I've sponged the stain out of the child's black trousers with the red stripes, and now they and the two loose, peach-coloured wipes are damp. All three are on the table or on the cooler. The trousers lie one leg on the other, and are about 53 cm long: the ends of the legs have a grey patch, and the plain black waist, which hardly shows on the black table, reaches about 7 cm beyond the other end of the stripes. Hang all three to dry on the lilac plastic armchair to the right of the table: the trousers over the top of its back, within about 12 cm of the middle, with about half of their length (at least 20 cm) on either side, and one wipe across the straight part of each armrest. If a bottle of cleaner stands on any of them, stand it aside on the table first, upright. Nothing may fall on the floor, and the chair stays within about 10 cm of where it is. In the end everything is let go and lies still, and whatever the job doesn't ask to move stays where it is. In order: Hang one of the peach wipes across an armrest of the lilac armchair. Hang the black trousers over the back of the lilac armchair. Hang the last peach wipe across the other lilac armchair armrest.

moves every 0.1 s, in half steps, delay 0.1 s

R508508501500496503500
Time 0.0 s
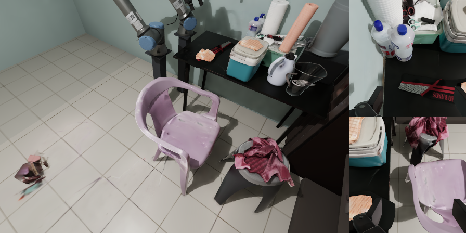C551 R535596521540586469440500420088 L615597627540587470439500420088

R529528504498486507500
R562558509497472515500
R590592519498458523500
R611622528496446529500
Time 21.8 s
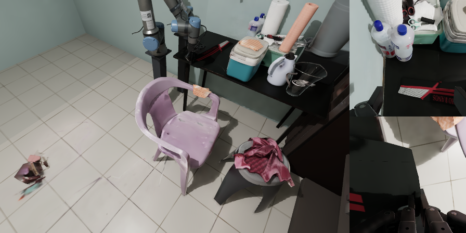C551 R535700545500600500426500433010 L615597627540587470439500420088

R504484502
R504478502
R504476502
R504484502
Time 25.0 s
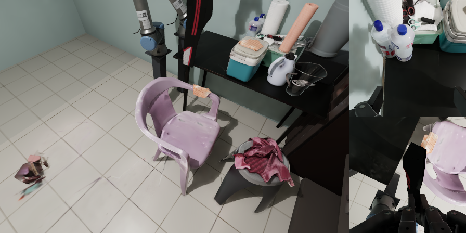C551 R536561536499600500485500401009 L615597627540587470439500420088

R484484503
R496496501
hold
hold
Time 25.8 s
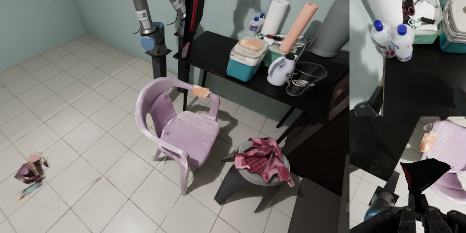C551 R534559536499600500486500401009 L615597627540587470439500420088

R478500461500494500491
R471500449500492500491
R461498439500490500491
R452498431500490500491
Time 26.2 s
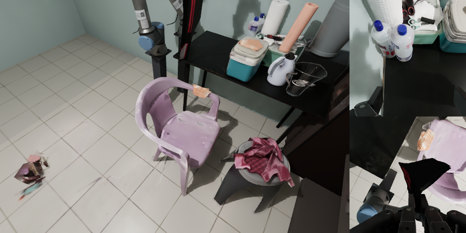C551 R529559527499600500491500400009 L615597627540587470439500420088

R441498424500488500491
R431500419500486500491
R420500418500486500491
R409500417499486498491
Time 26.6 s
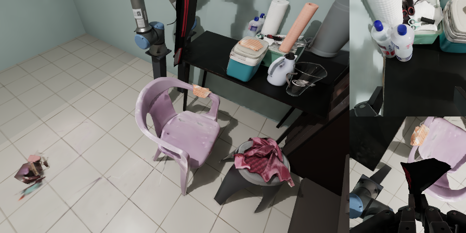C551 R516558513499600500499500400009 L615597627540587470439500420088

R399498420499484498491
R390498422500484500491
R382500428500484500491
R374502437500484500491
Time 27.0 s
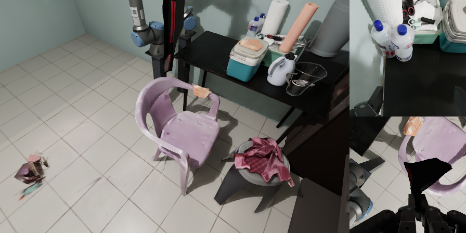C551 R499558501500600500507500400009 L615597627540587470439500420088

R369502444500482500491
R367500454500484500491
R366500462500484500491
R368502474500486500491
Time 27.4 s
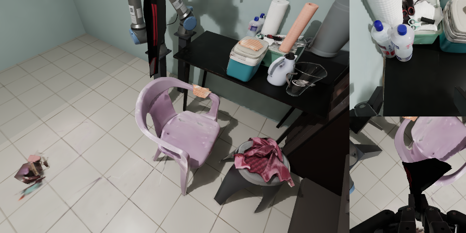C551 R475558491500600500518500402009 L615597627540587470439500420088

R375502480500486500491
R382502488500488500491
R390500494500488500491
R402502500500490500491
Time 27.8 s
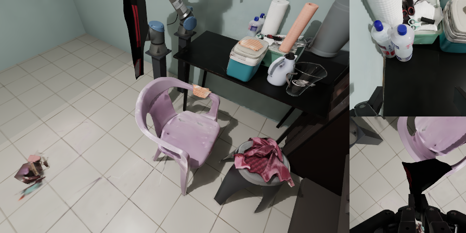C551 R450558488500600500527500404009 L615597627540587470439500420088

R416502504500490500491
R433502506500492500491
R450500505
R470500501
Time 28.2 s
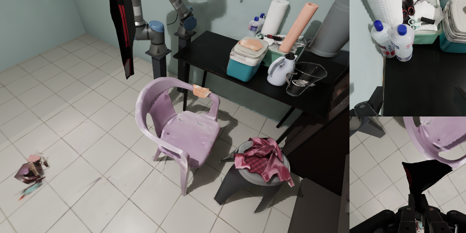C551 R437559489500600500532500405009 L615597627540587470439500420088

R487500500
hold
hold
hold
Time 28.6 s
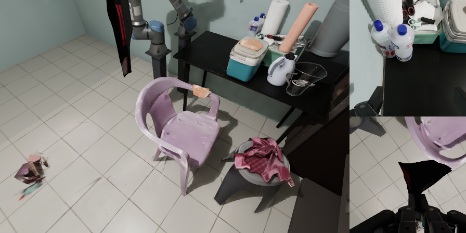C551 R435559489500600500532500405009 L615597627540587470439500420088

hold
hold
R501510494501496502491
R507536484507488505491
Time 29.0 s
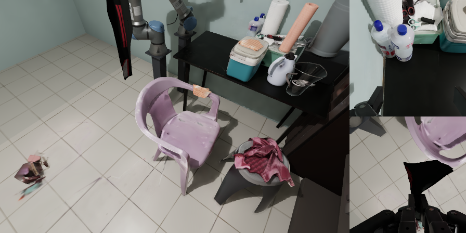C551 R435559489500600500532500405009 L615597627540587470439500420088

R517574470513478510491
R527612463520470515491
R532642461524462519491
R539664466528456521491
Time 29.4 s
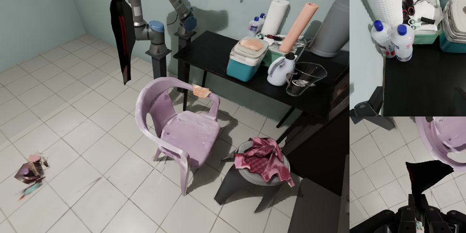C551 R439577483490599510547513413009 L615597627540587470439500420088

R542678476529450523491
R542682491529448523491
R535676505527450524491
R528658516525454521491
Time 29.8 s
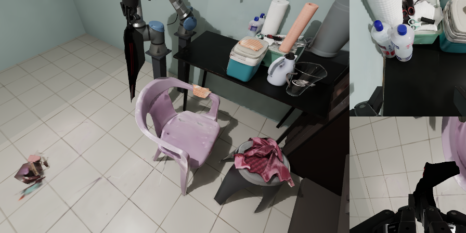C551 R446610480471593522568536436009 L615597627540587470439500420088

R522634521522460518491
R515602521517468515491
R508564516510480510491
R504526507504490505491
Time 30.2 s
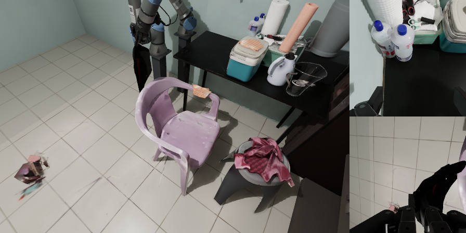C551 R449630484457587524575550457009 L615597627540587470439500420088

R501506502
hold
hold
hold
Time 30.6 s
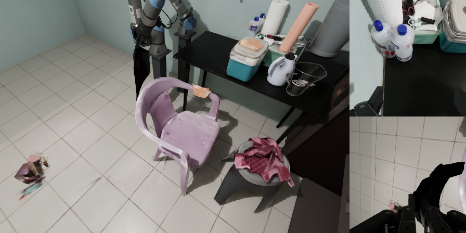C551 R449631484456587524576550458009 L615597627540587470439500420088

hold
hold
hold
hold
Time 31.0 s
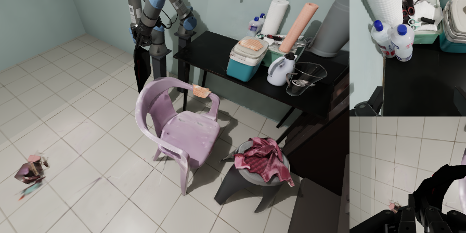C551 R449631484456587524576550458009 L615597627540587470439500420088

hold
hold
hold
hold
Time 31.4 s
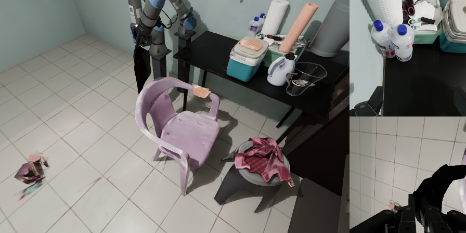C551 R449631484456587524576550458009 L615597627540587470439500420088

R508504491
R533520465504502502491
R570546430507502505491
R608574402509502511491
R636604389510500512491
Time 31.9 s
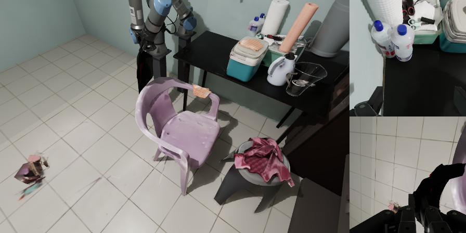C551 R459638474454584527574554459009 L615597627540587470439500420088

R661630387510500515491
R671656397511500517491
R672670417510500518491
R658674438507500518491
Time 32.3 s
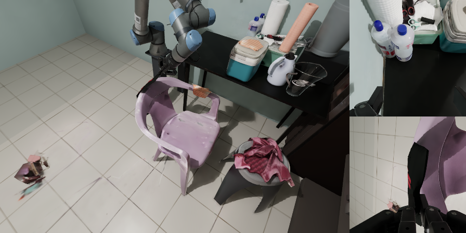C551 R489664455445577533568564463009 L615597627540587470439500420088

R636662461505500516491
R606632478504500515491
R565586491504500507491
R529540497
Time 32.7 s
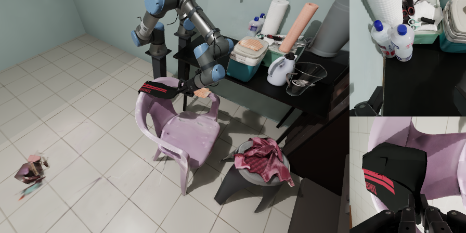C551 R509687450439571534562570465009 L615597627540587470439500420088

R507512499
hold
hold
hold
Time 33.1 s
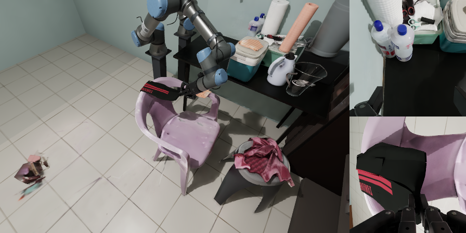C551 R511690449439571535562571466009 L615597627540587470439500420088

R488534502502500506491
R460616512507500515491
R418710533514500527491
R384762561518502532491
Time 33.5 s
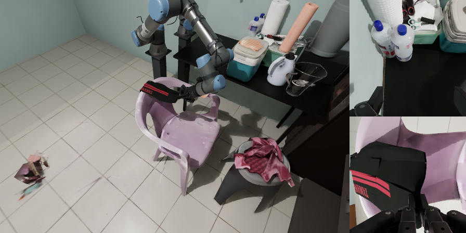C551 R505708451433564537556576469009 L615597627540587470439500420088

R377744577518500532491
R405670564513500523491
R453578534507500512491
R486520509
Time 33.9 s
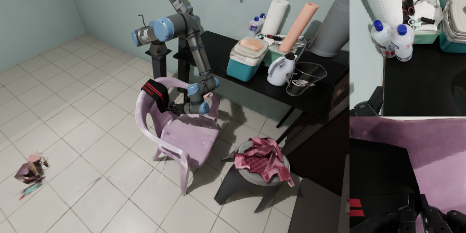C551 R488742462424550542544587476009 L615597627540587470439500420088

hold
hold
hold
hold
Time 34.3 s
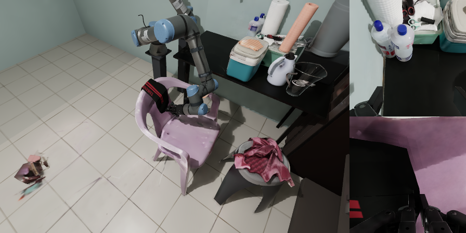C551 R488743462424550543543587476009 L615597627540587470439500420088

hold
hold
hold
hold
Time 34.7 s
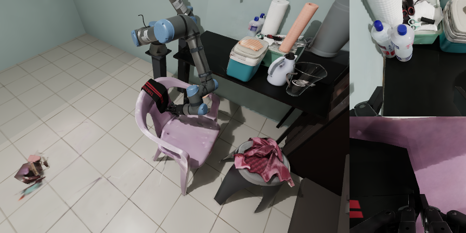C551 R488742463424550543543587476009 L615597627540587470439500420088

hold
R500500500500500500539
R500500500500500500539
R500500500500500500539
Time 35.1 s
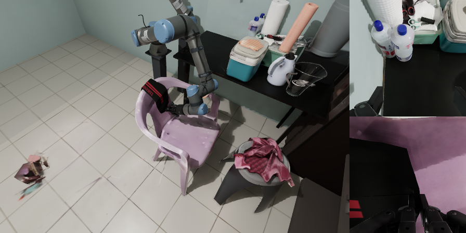C551 R488743463424550543543587476015 L615597627540587470439500420088

R500500500500500500528
R500500500500500500515
hold
hold
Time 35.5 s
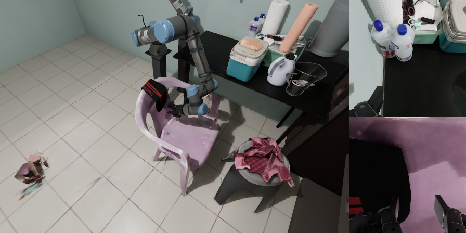C551 R488743463424550543543587476048 L615597627540587470439500420088

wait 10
R517486496499496496500
R570448487499488486500
R647392481499476470500
R716334486499466457500
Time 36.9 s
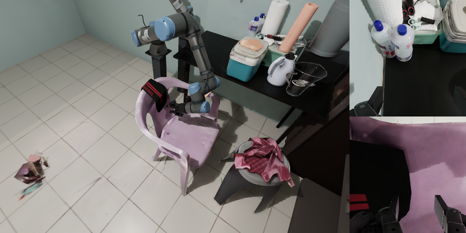C551 R495737461425554539549584478048 L615597627540587470439500420088

R658376495499474467500
R678350515500468462500
R711310547503456453500
R686330545503462459500
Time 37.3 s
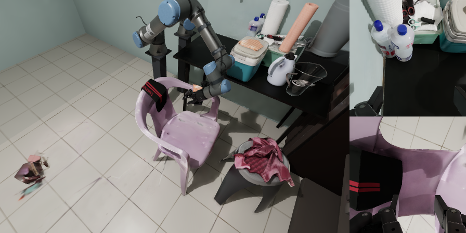C551 R528711462434571525571570490048 L615597627540587470439500420088

R673320570503458459500
R674298603505450455500
R653318592503456459500
R618334600504458463500
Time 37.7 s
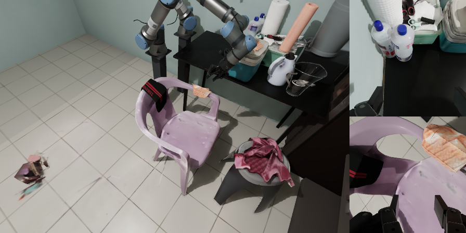C551 R567670479455589508588543519048 L615597627540587470439500420088

R598340608505458465500
R609312633506450459500
R561380587504468473500
R526446541501486489500
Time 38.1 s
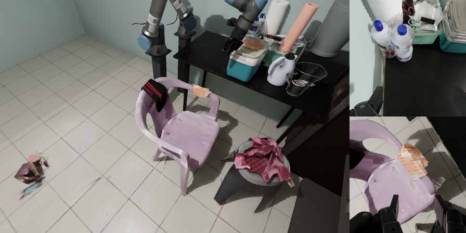C551 R583644497472596502588524542048 L615597627540587470439500420088

R506486511
hold
hold
hold
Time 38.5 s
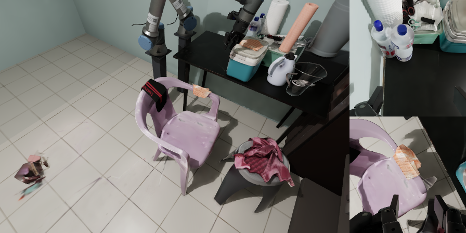C551 R583642499473596502587523543048 L615597627540587470439500420088

R551498515502486490500
R663494558503458469500
R761486605505432449500
R692490584504450463500
R626490563504466476500
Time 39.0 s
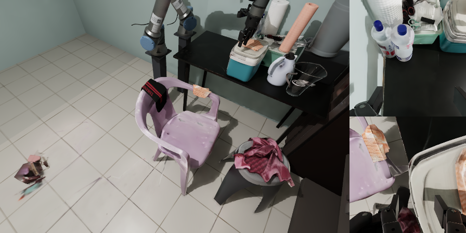C551 R617640512496600500573503568048 L615597627540587470439500420088

R547496526501486492500
R538496521501490492500
hold
hold
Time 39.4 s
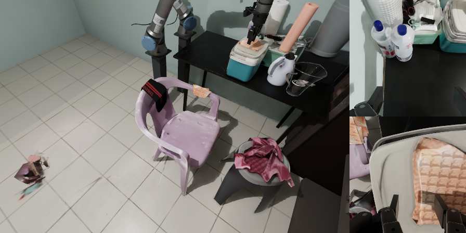C551 R623640515500600500569500573048 L615597627540587470439500420088

hold
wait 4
R500508500
R500518500
R501520502
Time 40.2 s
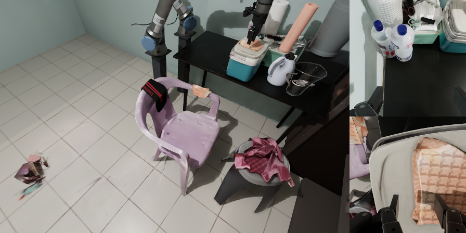C551 R623641515500600500569500572048 L615597627540587470439500420088

R501520502500502500506
R501518502500502500506
R501522502500502500506
R501514502
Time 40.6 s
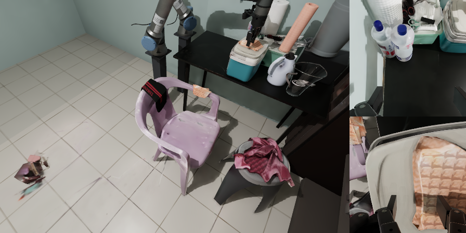C551 R623644515501600500570500572054 L615597627540587470439500420088

R501514502
R501514502
R501512502
R501512502
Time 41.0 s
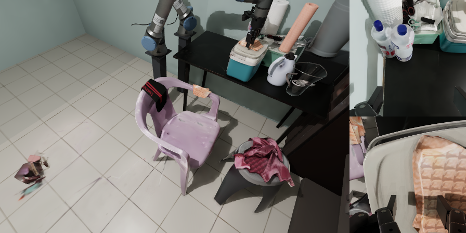C551 R623645515501600500570499571054 L615597627540587470439500420088

R501512502
R501512502
R501508502500500503460
R501506502500500503460
